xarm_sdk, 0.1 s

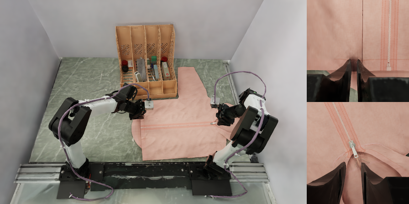R 250 -385 61, 16 50 -85, 94 -33 -2, 25. L 287 22 38, 4 -72 -69, -100 -6 0, 7. Camera -169 -1 947, 52 -3 -86, -1 -100 3
right.set_servo_cartesian([250.2, -385.1, 61.1, -178.7, -32.0, 69.8])
right.set_gripper_position(242)
left.set_servo_cartesian([287.3, 21.9, 38.1, 179.7, -46.3, -86.4])
left.set_gripper_position(69)

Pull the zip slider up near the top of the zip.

right.set_servo_cartesian([255.5, -381.3, 103.1, -178.4, -33.1, 69.0])
right.set_gripper_position(282)
left.set_servo_cartesian([287.2, 21.8, 38.1, 179.7, -46.2, -86.4])
left.set_gripper_position(0)
